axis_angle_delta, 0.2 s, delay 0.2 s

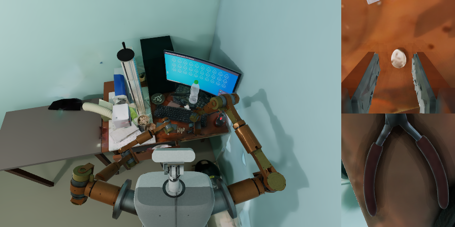R 519 -175 38, 0 -1 -100, 100 -1 0, 80. L 500 43 41, 18 -2 -98, -14 -99 0, 20. Camera -165 -5 1384, 53 2 -85, -1 -100 -2

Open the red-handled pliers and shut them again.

right position: 0.2 0.4 -0.3; rotation: 0.01 -0.06 1.00 3.1; gripper: 7.5
left position: 0.0 0.0 0.0; gripper: 2.0
